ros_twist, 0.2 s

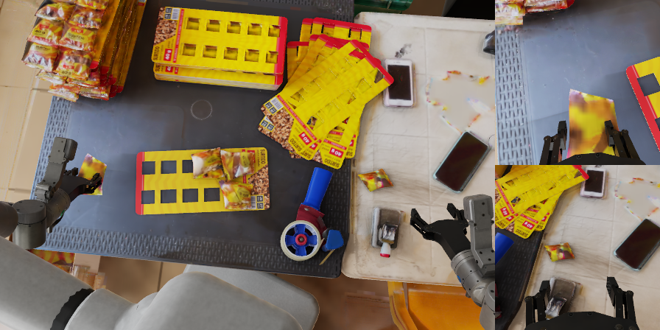R 443 -275 178, 63 42 -65, 56 -83 0, 72. L 205 471 74, 57 16 -80, 24 -97 -2, 48. Camera 127 7 1142, 24 11 -96, 43 -90 0

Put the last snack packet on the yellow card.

right_twist: {linear: {x: 0.000, y: 0.000, z: 0.000}, angular: {x: 0.00, y: 0.00, z: 0.00}}
right_gripper: {position: 0.072}
left_twist: {linear: {x: 0.023, y: -0.077, z: 0.003}, angular: {x: 0.02, y: -0.05, z: 0.09}}
left_gripper: {position: 0.044}
